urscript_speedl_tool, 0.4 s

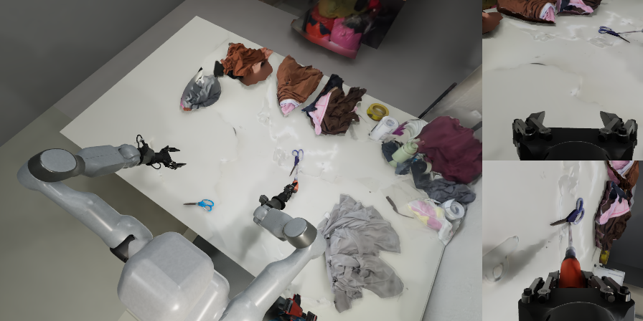R 297 1279 463, 63 43 64, 15 -88 45, 34. L -304 1147 571, 65 67 35, 47 0 -88, 88. Camera 1367, 0 90 43, 100 0 0

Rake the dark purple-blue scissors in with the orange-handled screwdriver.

speedl(in_tool([0.018, -0.061, -0.128, 0.00, 0.00, 0.01]), a=5) # right
rq_move(255) # right
speedl(in_tool([0.000, 0.000, 0.000, 0.00, 0.00, 0.00]), a=5) # left
rq_move(0) # left
